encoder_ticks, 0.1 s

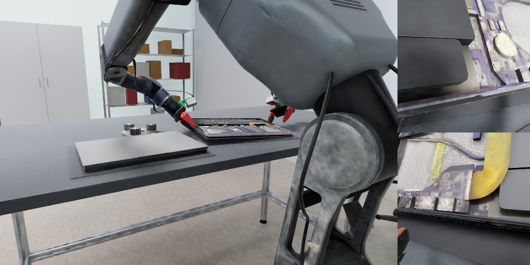R joints 8 115 -102 -137 71 89, 307 -402 34, -26 70 -67, 93 0 -37, 94. L joints -16 171 -118 -29 71 64, 381 -24 34, -53 -53 -66, -85 37 38, 93. Camera -509 451 254, 85 -48 -23, -49 -87 0
2135,3356,886,491,2857,3063,94,1870,3997,702,1722,2851,2775,93

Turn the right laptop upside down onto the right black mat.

2140,3338,910,454,2830,3061,94,1864,3989,730,1772,2836,2770,94
